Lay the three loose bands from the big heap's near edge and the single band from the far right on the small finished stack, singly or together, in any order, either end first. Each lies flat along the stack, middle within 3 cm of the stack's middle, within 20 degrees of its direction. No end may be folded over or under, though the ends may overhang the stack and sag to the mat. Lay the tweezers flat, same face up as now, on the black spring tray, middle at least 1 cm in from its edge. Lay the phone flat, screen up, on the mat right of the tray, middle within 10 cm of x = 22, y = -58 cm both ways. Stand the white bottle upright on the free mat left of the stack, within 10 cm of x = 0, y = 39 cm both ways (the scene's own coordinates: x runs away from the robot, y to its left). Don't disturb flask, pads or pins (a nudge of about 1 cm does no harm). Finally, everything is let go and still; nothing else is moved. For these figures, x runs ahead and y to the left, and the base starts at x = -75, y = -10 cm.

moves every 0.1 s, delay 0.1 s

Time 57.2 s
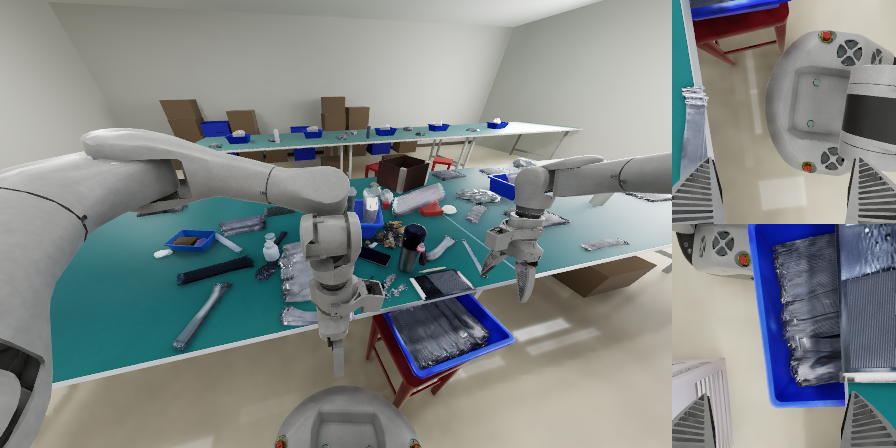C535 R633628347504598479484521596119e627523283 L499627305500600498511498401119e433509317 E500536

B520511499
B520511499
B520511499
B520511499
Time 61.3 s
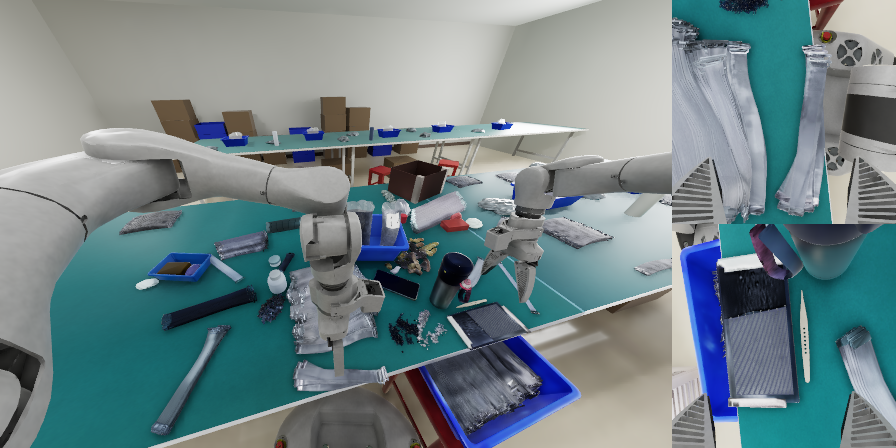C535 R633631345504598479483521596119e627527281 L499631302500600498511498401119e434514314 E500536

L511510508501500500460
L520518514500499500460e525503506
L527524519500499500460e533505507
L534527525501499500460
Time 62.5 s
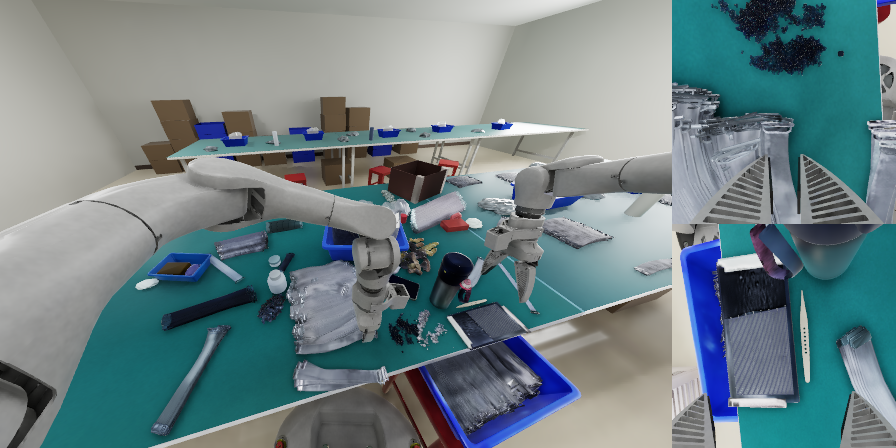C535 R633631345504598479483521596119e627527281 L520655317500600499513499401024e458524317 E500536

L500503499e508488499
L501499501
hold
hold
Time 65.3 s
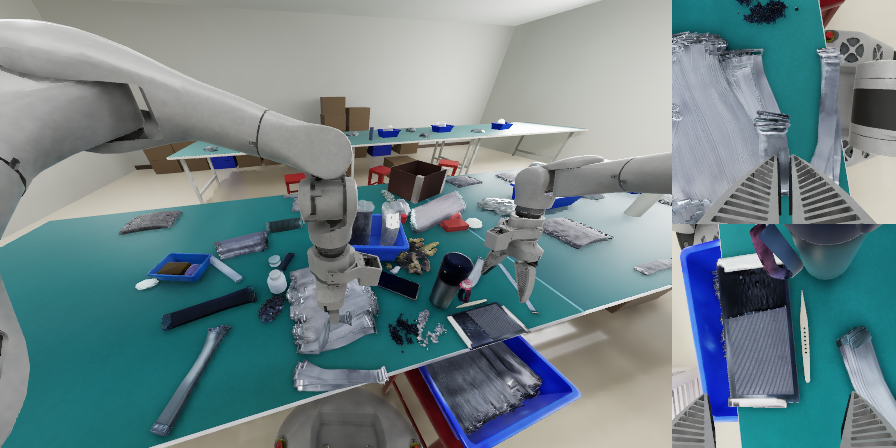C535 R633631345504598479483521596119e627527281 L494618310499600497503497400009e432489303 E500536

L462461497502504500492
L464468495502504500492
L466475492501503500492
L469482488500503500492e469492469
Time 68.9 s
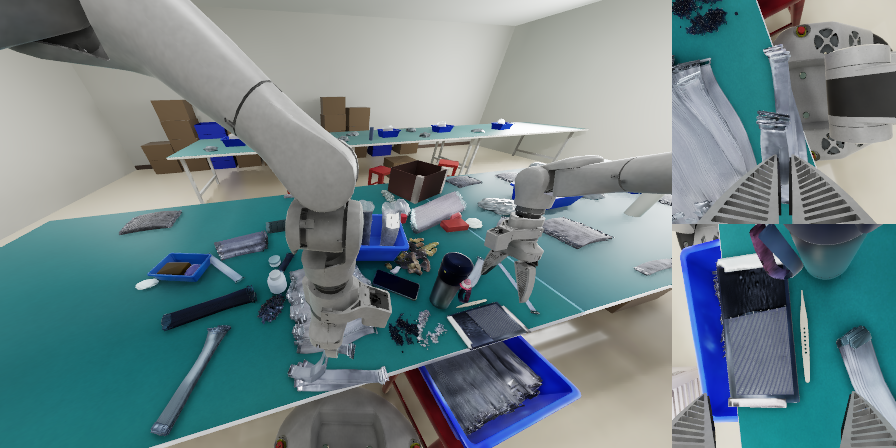C535 R633631345504598479483521596119e627527281 L502624294499600499489499401009e452475296 E500536

L529534493e535530521
L529532492
L527528493
L523526494
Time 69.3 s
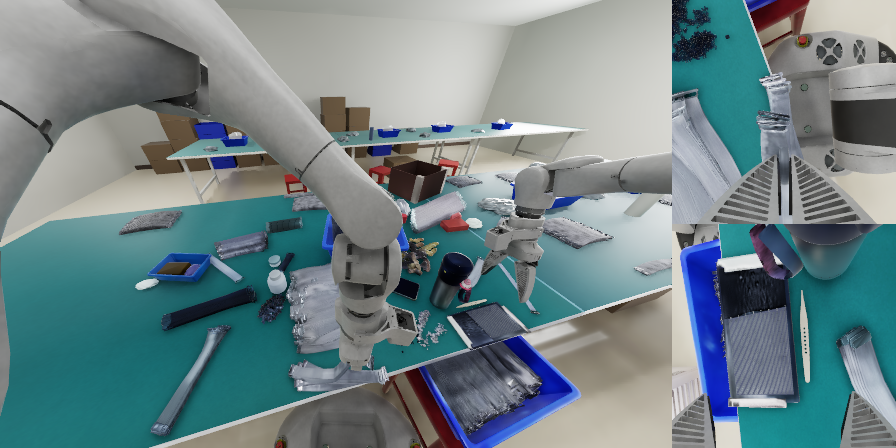C535 R633631345504598479483521596119e627527281 L513636292499600499489499401009e467485302 E500536

L518524496
L515523497
L511521498
L508520499
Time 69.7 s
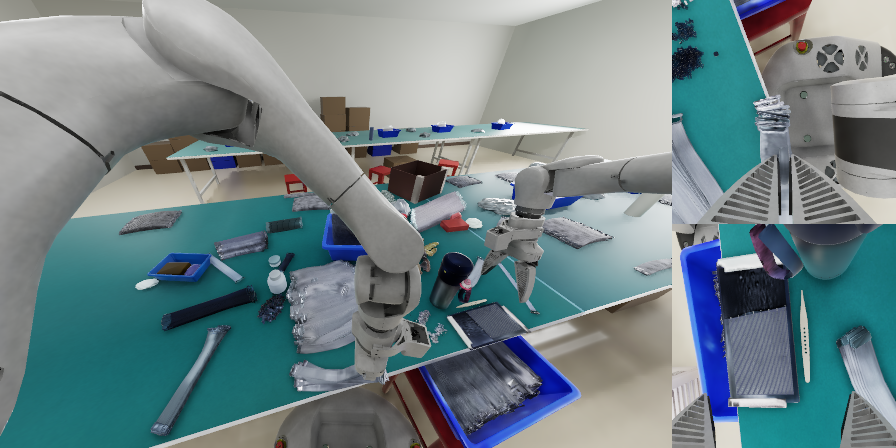C535 R633631345504598479483521596119e627527281 L519645291499600498489498401009e475492304 E500536

L506518500e502520509
L504516500e499520510
L501510498
L500503500
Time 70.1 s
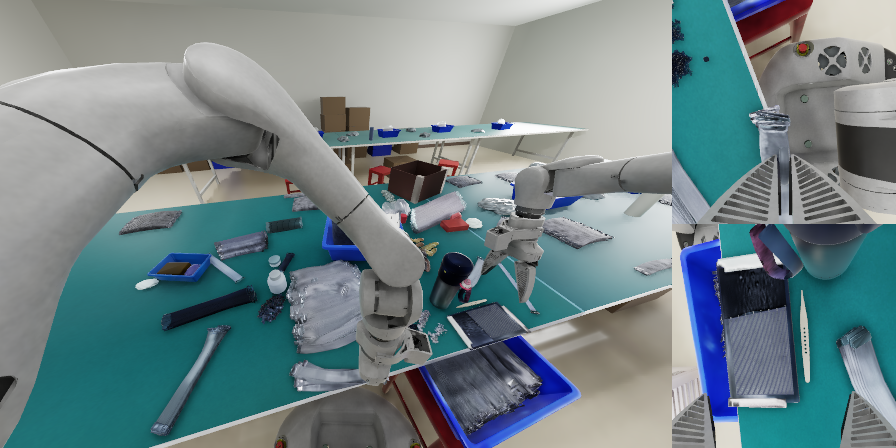C535 R633631345504598479483521596119e627527281 L521651291499600498489498401009e477498306 E500536

L499501502
L499501502
L498501502
L498501502
L499500501
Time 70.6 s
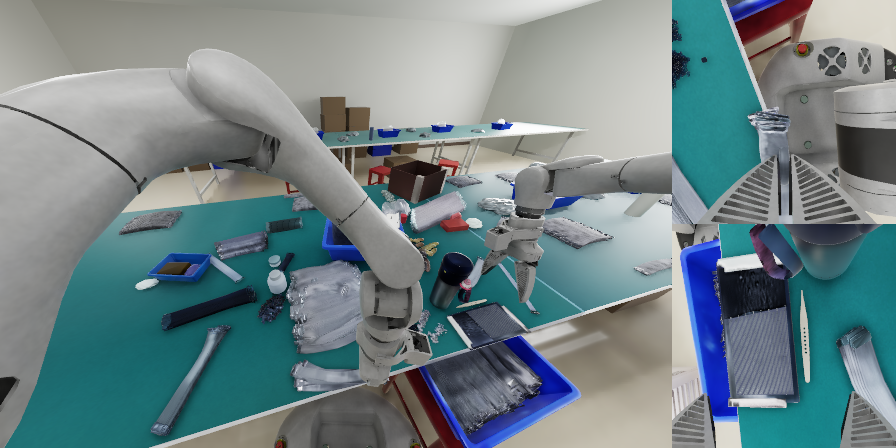C535 R633631345504598479483521596119e627527281 L521651291499600499489498401009e477499307 E500536

hold
hold
hold
R498503500501500502460 L500499500500500499516
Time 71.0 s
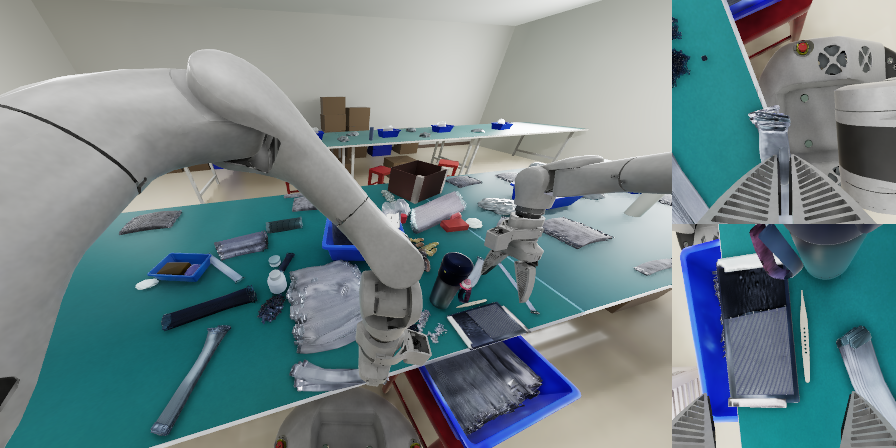C535 R633631345504598479483521596119e627527280 L520651291499600499489499401009e476499307 E500536

R496506500502500504460 L500499500500500499516
R492510501502499506460 L501490499500499500513
R489513501503499507460e501498499 L502481500
R487517501504499509460e502499497 L494472503
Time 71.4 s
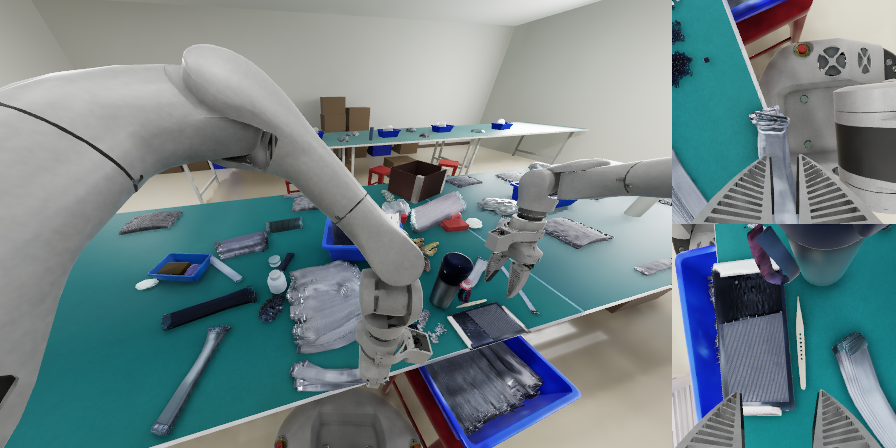C535 R630636344497598482482517597041e628528279 L521648291500600499489499401022e474496306 E500536

R486513506505499510480 L487468504e475479498
R485517504505499511495 L473469510500495500500e460480501
R484522500505499512500 L460474515500492500500
R486521499504499511500 L453475519500491500500
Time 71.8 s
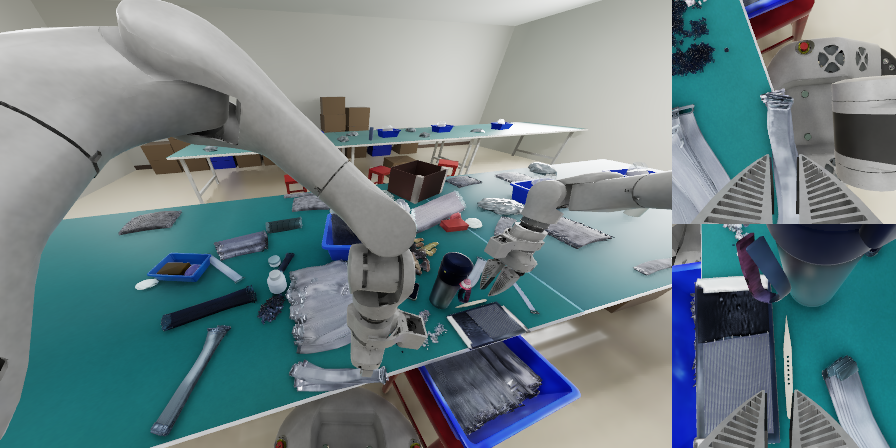C535 R625641347483598490478506597022e629531278 L512636295499600499494499400022e461489305 E500536

R489520498504499510500 L451475520500491500500
R492519498503499507500 L451475521500492499500
R494518497501500504500 L453475520500492499500
R495515499e496505506 L461479516500492500500
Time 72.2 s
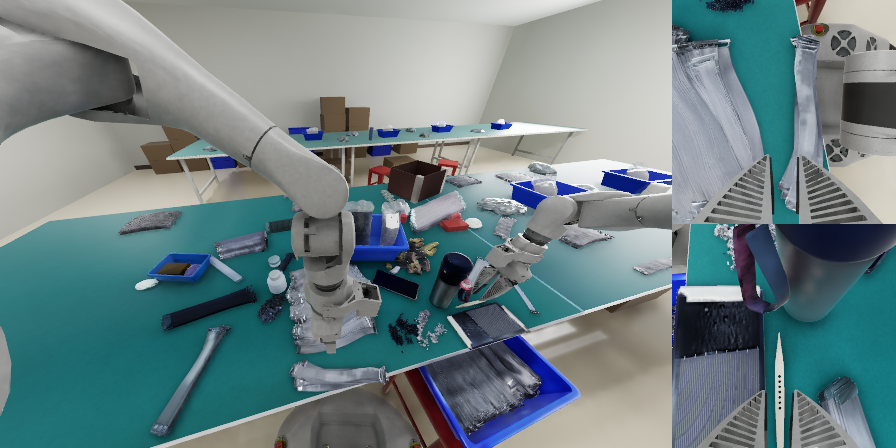C535 R622648346474596494477500597022e629536277 L492627302500600498505498400022e440483302 E500536

R496514500e496503507 L468483514500494500500e459497484
R498511501 L479488509500496499500e471499488
R498509499 L486492505
R498506498 L493496502
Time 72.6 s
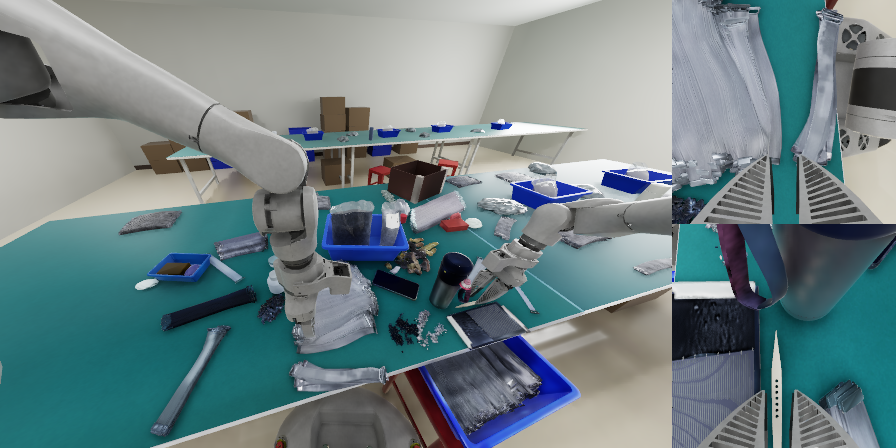C535 R621653346473596494477500597022e628538279 L483622307500600498511498401022e428481297 E500536

R498502499 L497499499
hold
hold
hold
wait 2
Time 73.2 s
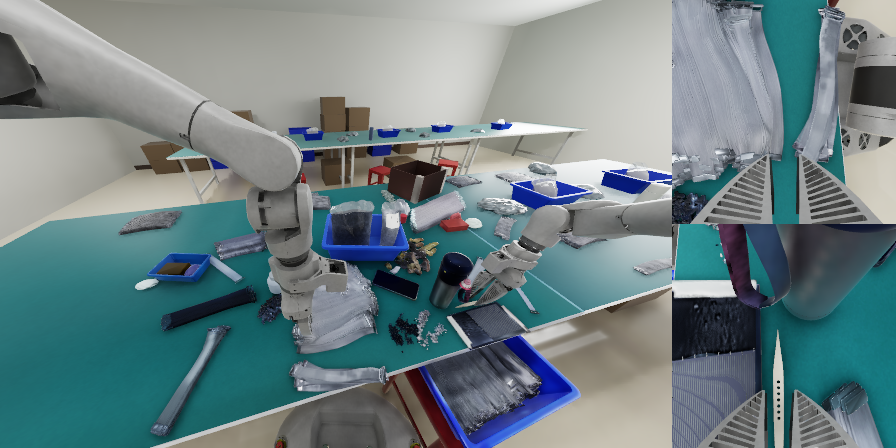C535 R621653346473596494477500597022e627538279 L482622307500600498511498401022e426481296 E500536

hold
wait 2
R500503501
R501506502500499500500
R500507502
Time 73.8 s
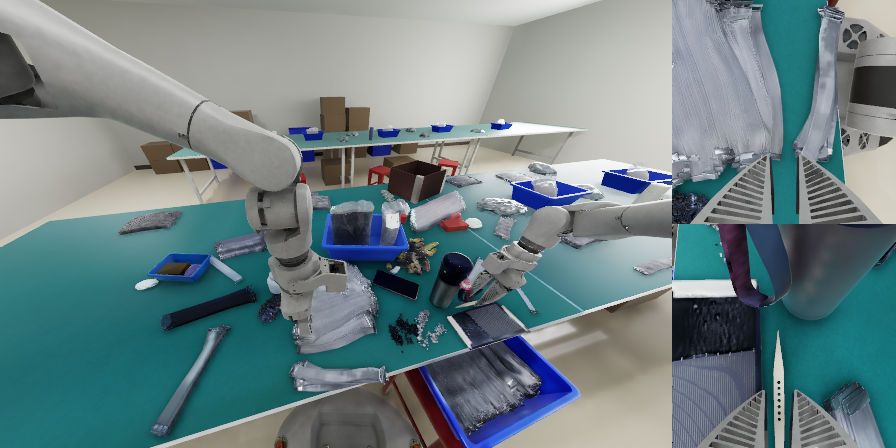C535 R621654346473596494477500597022e627539279 L482622307500600498511498401022e426481296 E500536

R499507500
R498503500
hold
hold
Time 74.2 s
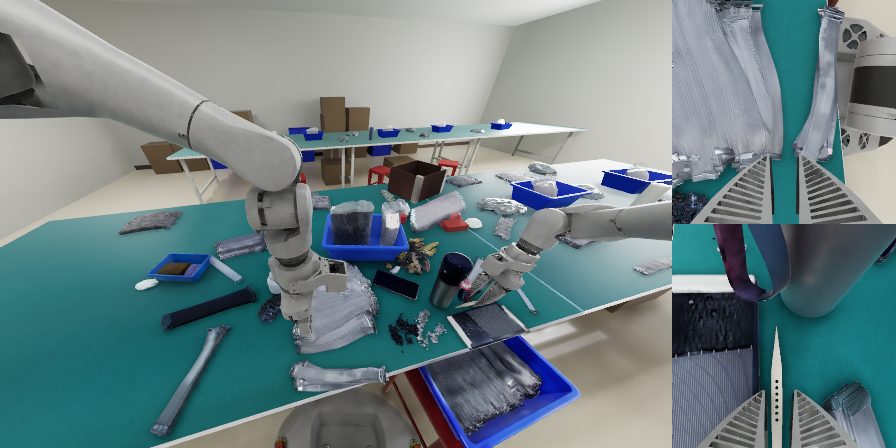C535 R621656347473596494477499597022e627540280 L482622307500600498511498401022e426481296 E500536

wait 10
R499501500499500499478 L500500500500500500540
R499501500499500499478 L500500501500500500540
R500501500500500500493 L500500501500500500540
R501500500500500500493 L500500500500500500533
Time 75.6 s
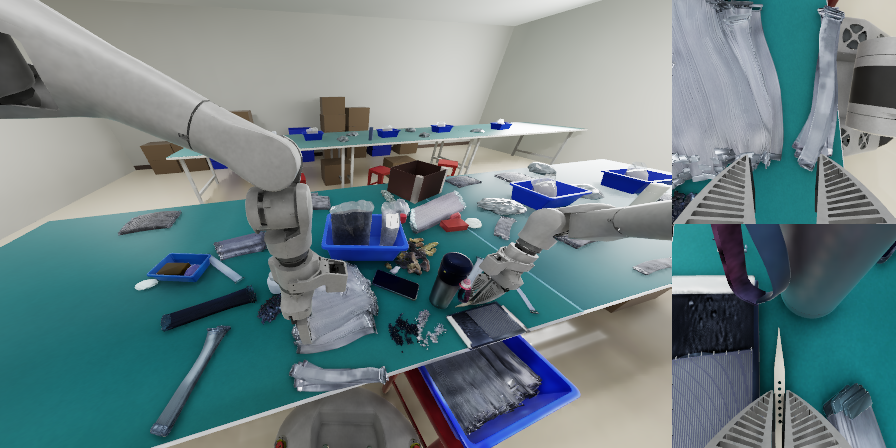C535 R621656347473596494477500597007e626540280 L482622307500600498511498401070e426481296 E500536

R501500500500500500493 L500500500500500500522
L500500500500500500508
hold
hold
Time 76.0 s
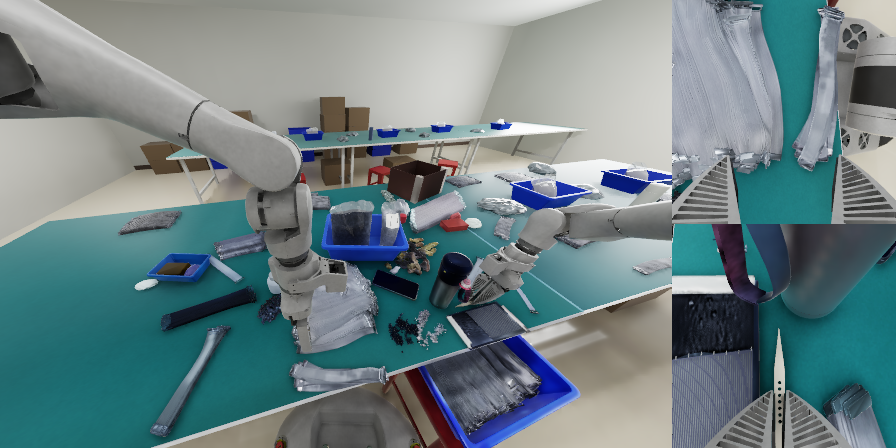C535 R621656347473596494476500597007e627540280 L482622307500600498511498401090e425482296 E500536

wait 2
R501496500 L496501506500499500500
R501492500 L491502512500498500500
R501485499 L482503521500496501500
R504482496 L476504526500495501500e486504496
R506483490 L470505534500494500500e483506494
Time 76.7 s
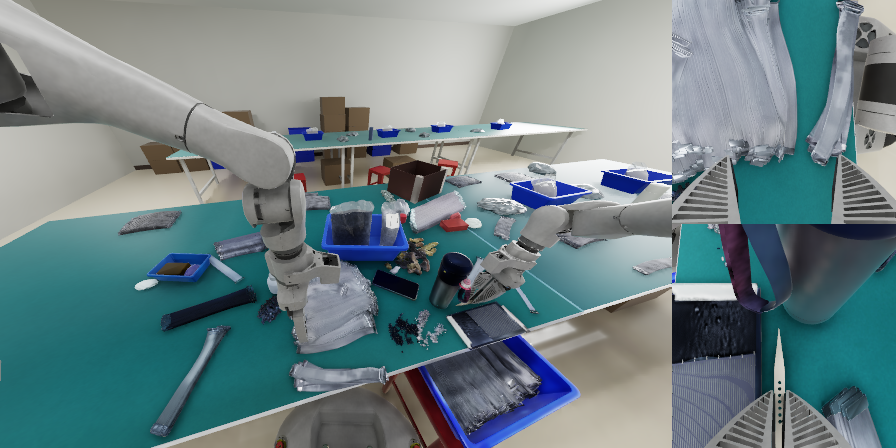C535 R620651346472596493476500597007e628537277 L475623314499600498516499401090e421484295 E500536

R507487484 L468504542500494499500
R508491481 L465505544500493499500
R508495480 L463506542499492500500
R506499484 L464506542499492500500e497505501
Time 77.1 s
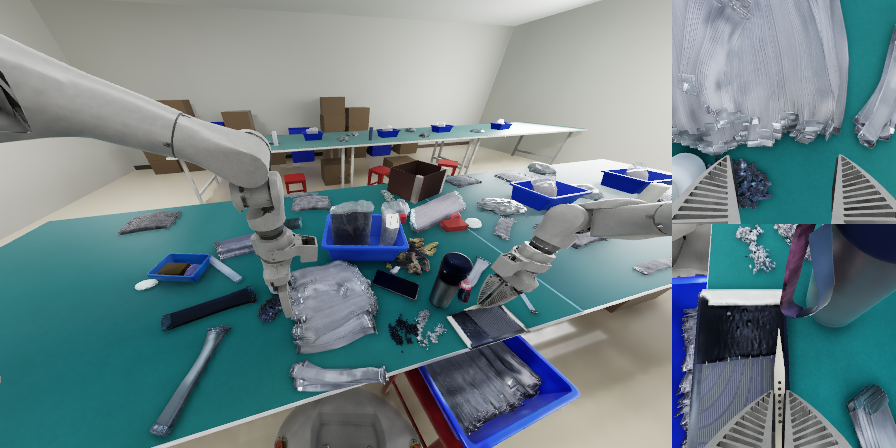C535 R623649337473596493476501597007e632534271 L461625332500600499524499403090e415487294 E500536

R505501488 L467506544500493499500e500505504
R504504492 L469504545501494499500
R503507495 L470505542500494500500
R503509498 L475505533500495500500
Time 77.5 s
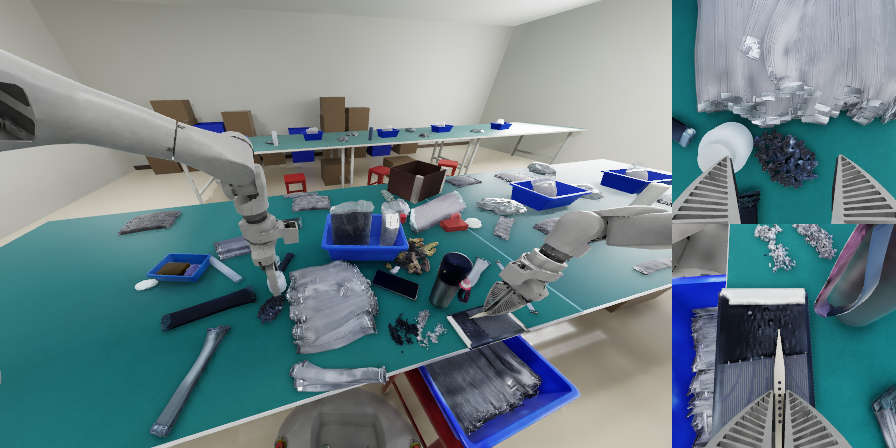C535 R623650333472596494476499597007e633534266 L447627350500600498534498406090e415489296 E500536

R503511497 L481505526500497500500
R503510497 L488504517
R501508499 L494503510500499500500
R500505500 L498502504e498505501
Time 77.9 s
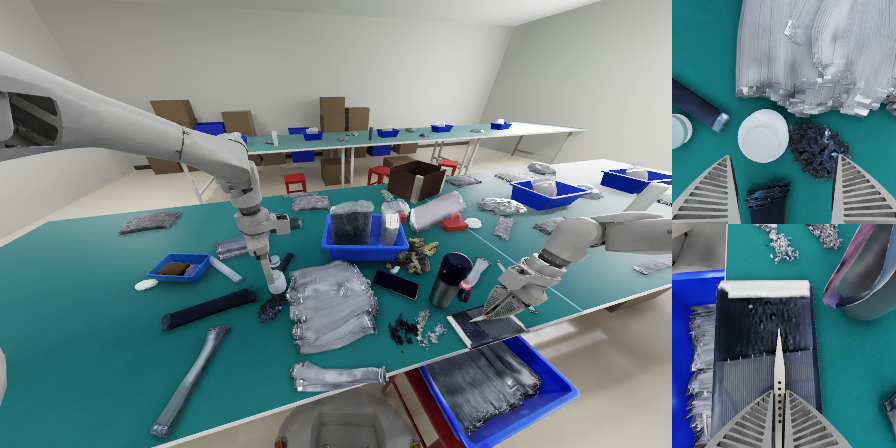C535 R624654332473596494477500597007e633535266 L441628358500600499537499407090e416491298 E500536

R500502501
L499501499
hold
hold
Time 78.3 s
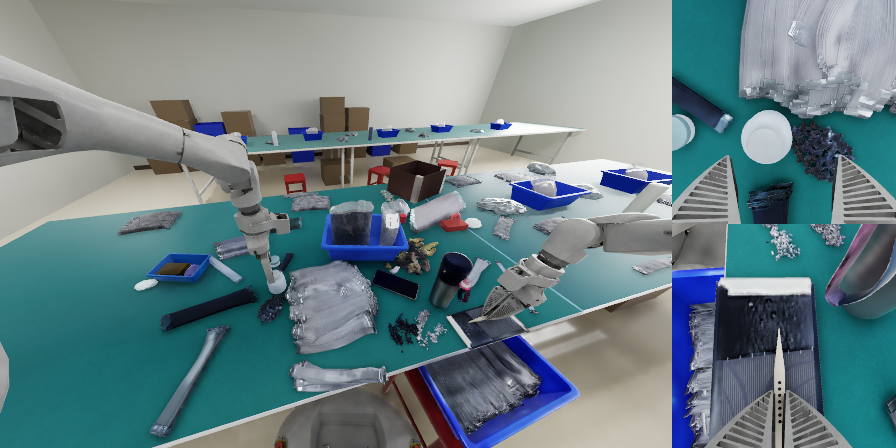C535 R624654332473596493476500597007e633535267 L441628358500600499537499407090e416492298 E500536

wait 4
R500499500500500500514
R500499500500500500512
R501490501500500500510
R502482500
R510481504500511499500
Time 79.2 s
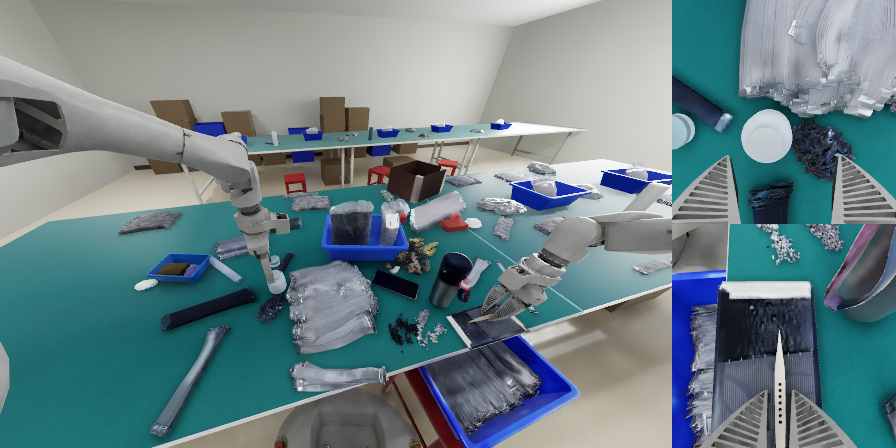C535 R624651332472596493476500597017e633534265 L441628358500600499537499407090e416492298 E500536

R517485507500521498500
R522487510500530499500
R525489512500535499500
R528491511499537499500
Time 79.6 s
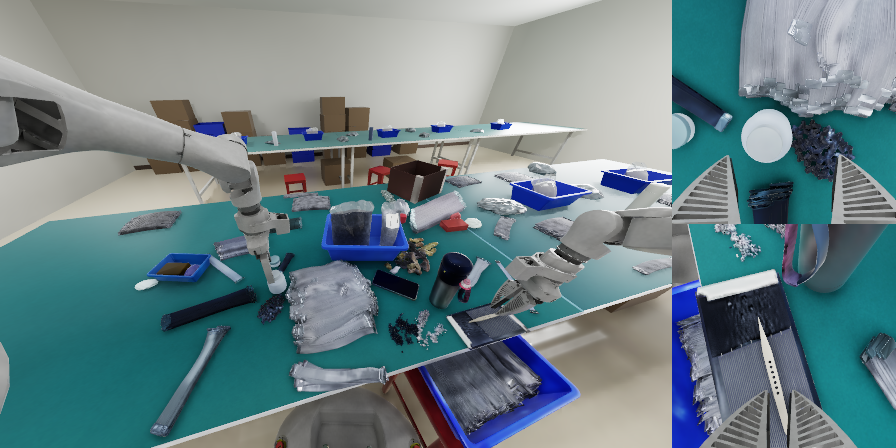C535 R633647335474597503515501599017e635534257 L441628358500600499537499407090e416492298 E500536

R527490511499536500500
R527491510499536499500
R527492511500536499500
R526491511500536499500
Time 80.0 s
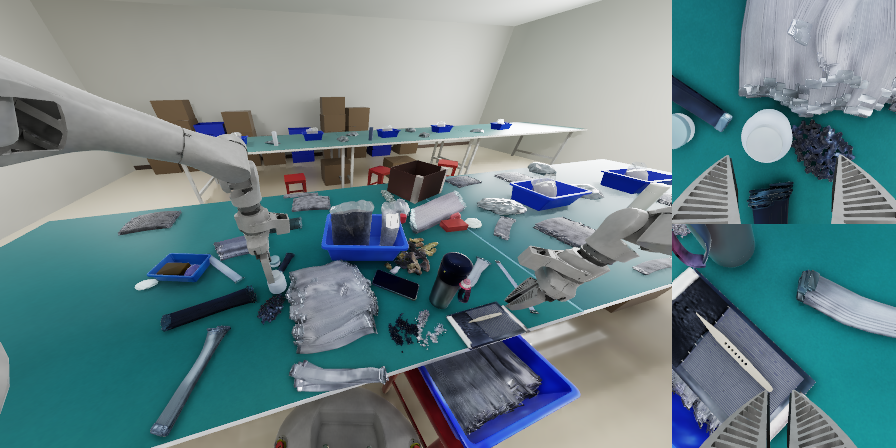C535 R644644339480597513562502579017e635535252 L441628358500600499537499407090e416492298 E500536

R528490511499536499500
R528490511499536499500
R530492508499535498500
R531496503497535498500
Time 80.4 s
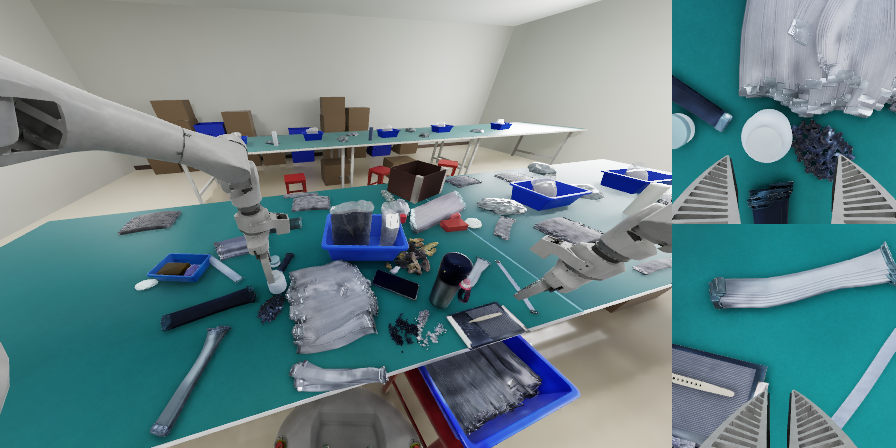C535 R654640344489597522593502537017e635534253 L441628358500600499537499407090e416492298 E500536

R531496503497535498500
R530498500496532498500
R527500498496530498500
R522500499497523498500
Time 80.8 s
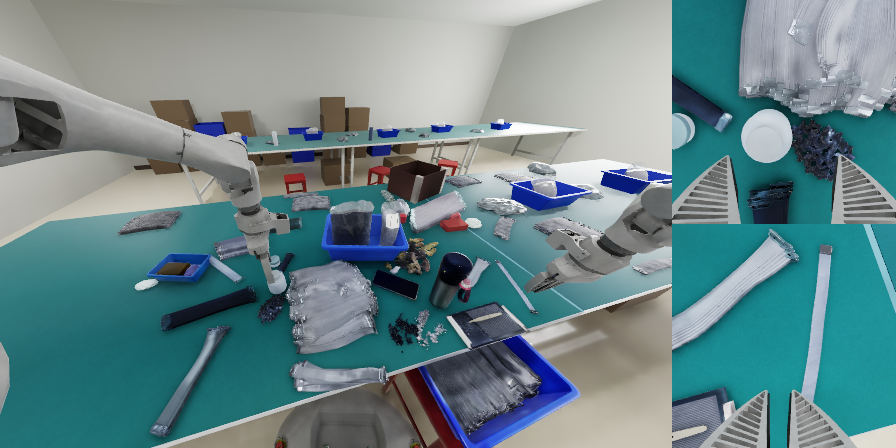C535 R665637348501597523599502490017e635532259 L441628358500600499537499407090e416492298 E500536

R517501497498516499500
R511500498499510499500
R507500498499506499500
R502500499499503500500e499493505
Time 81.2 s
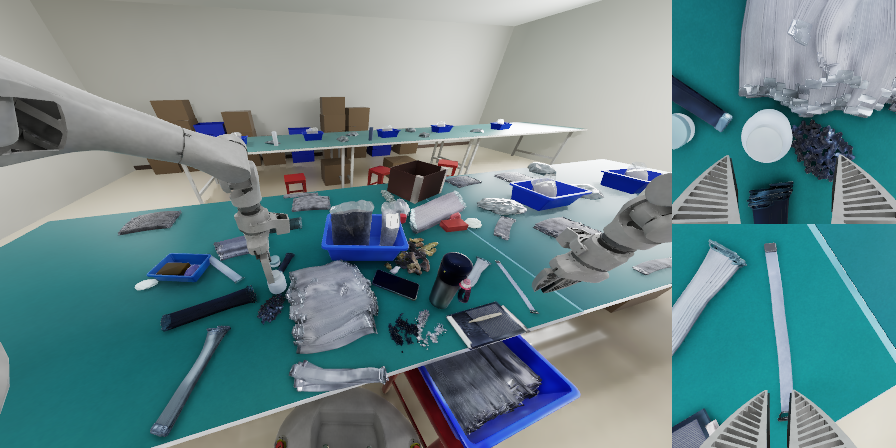C535 R670637347506598521596500473017e634532263 L441628358500600499537499407090e416492298 E500536

Re499493504
R501493509
R499495508
R499497505
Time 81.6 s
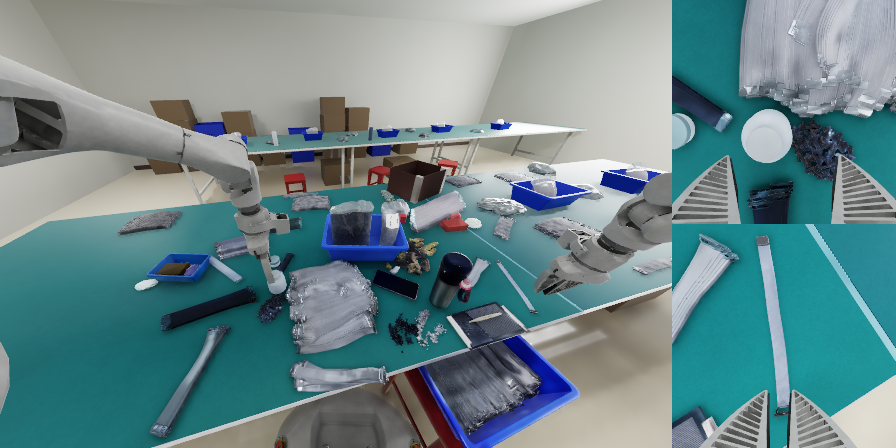C535 R670638347506598519596500472017e634530264 L441628358500600499537499407090e416492298 E500536

hold
hold
hold
hold
hold
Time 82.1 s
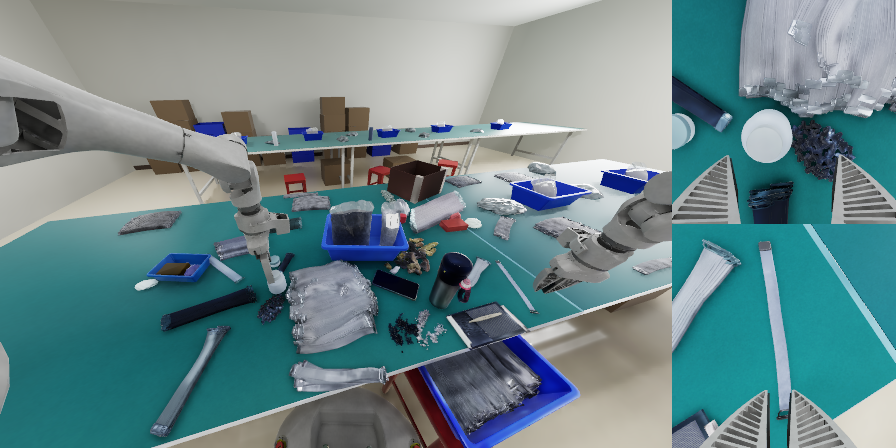C535 R670637347506598520596500472017e633531266 L441628358500600499537499407090e416492298 E500536

hold
R500508500498500500500
R500516501496500501500
R500527499493499501500
R500533499491499501500
R500530498492499501500
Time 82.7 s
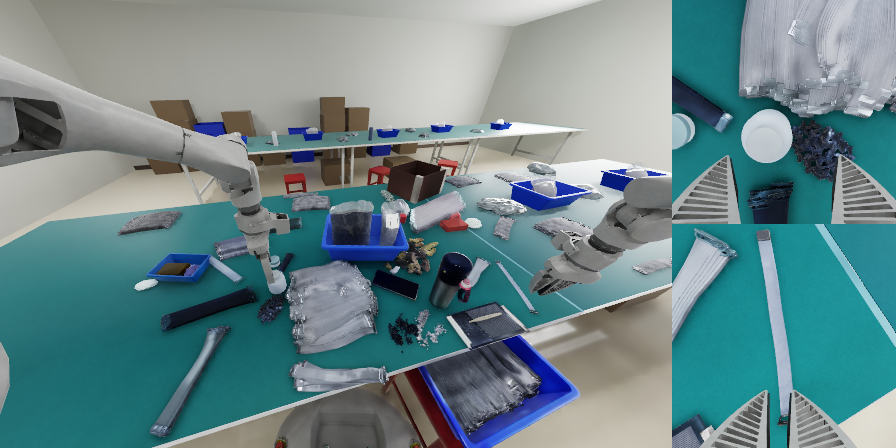C535 R670645349503599513596501472017e630533274 L441628358500600499537499407090e416492298 E500536

R499526497494499500500
R500520497496499500500
R500517497
R502515496
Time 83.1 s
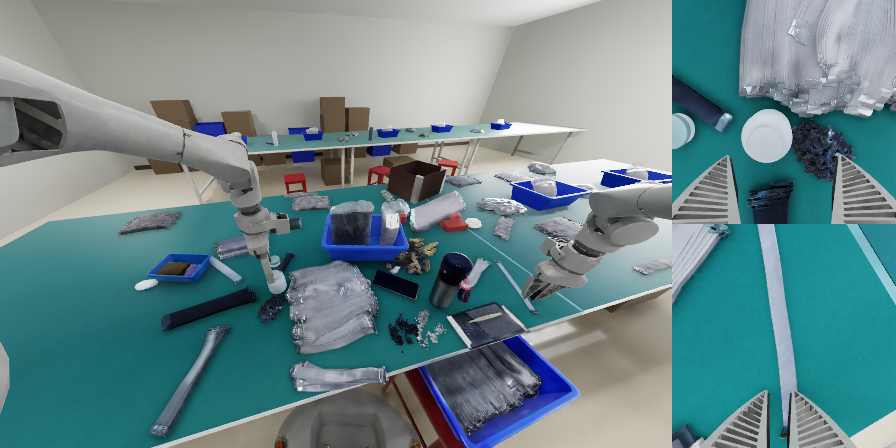C535 R670652349502600509596501472017e624540283 L441628358500600499537499407090e416492298 E500536

R501513497
R500508498
R499505499
R498503499
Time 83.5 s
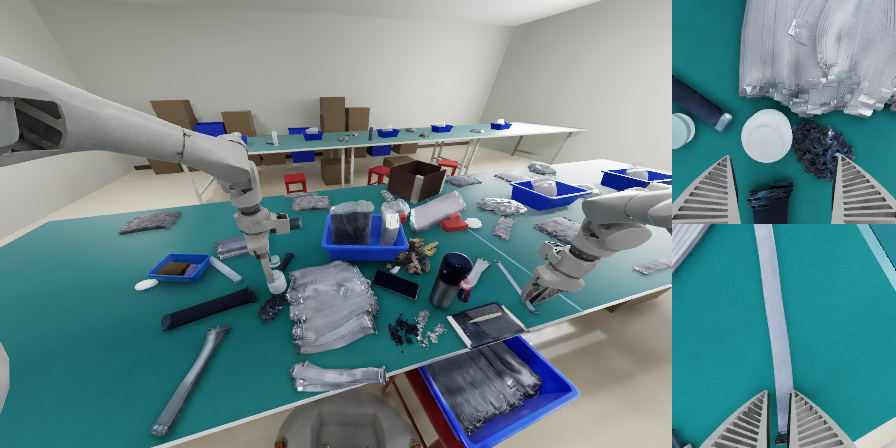C535 R671655348502600508596500473017e623543284 L441628358500600499537499407090e416492298 E500536

R498502499e503498497
hold
hold
hold
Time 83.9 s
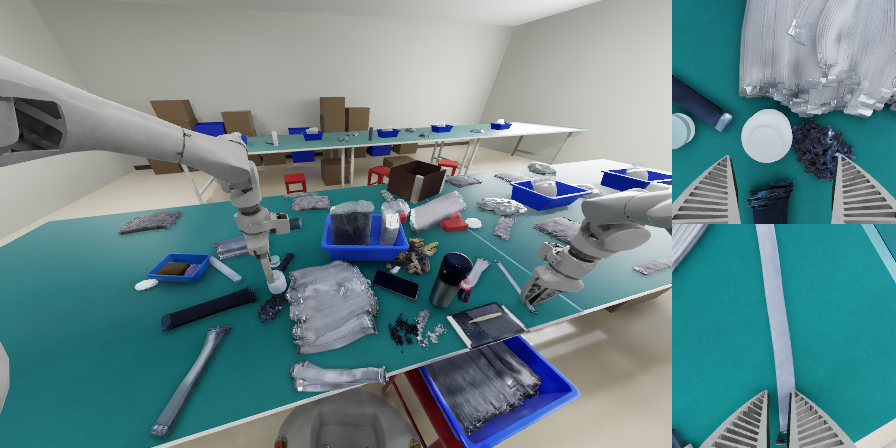C535 R670655348502600508596500473017e623543284 L441628358500600499537499407090e416492298 E500536

hold
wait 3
R500501500500500500482
R500501500500500500482
R500501500500500500492
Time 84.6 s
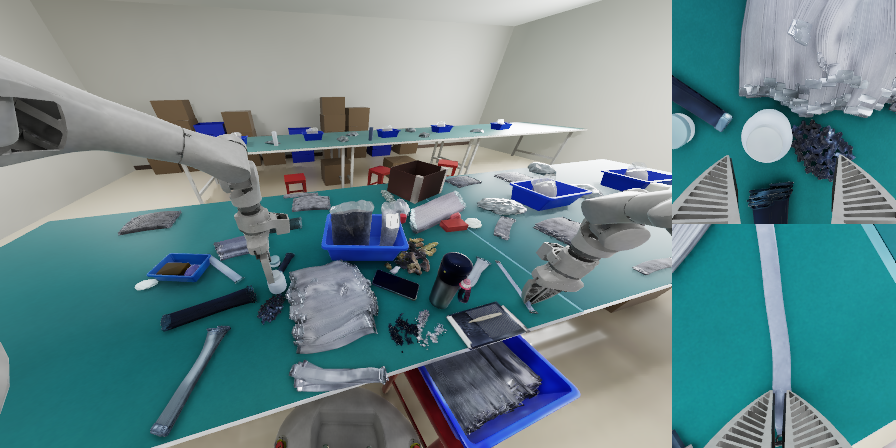C535 R670655348502600508596500473008e623543284 L441628358500600499537499407090e416492298 E500536

R500501500500500500492
R500500500500500500492
R500500499
hold
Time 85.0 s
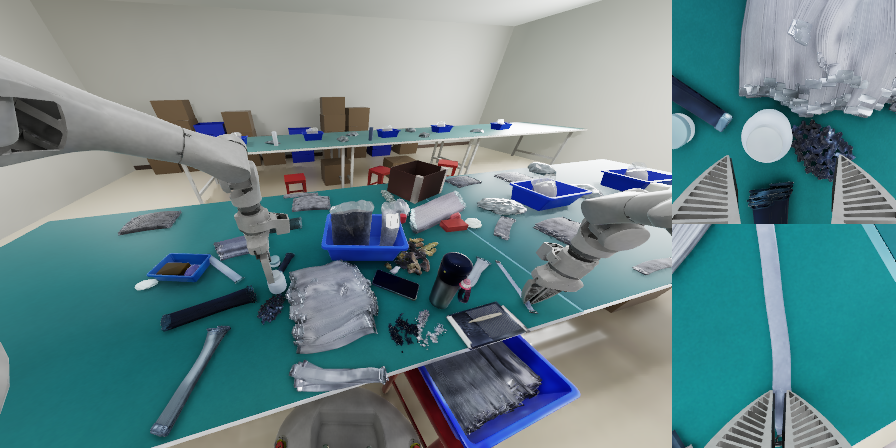C535 R670656348502600508596500473008e624543284 L441628358500600499537499407090e416492298 E500536

hold
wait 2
R501497500
R500495501
R500489501
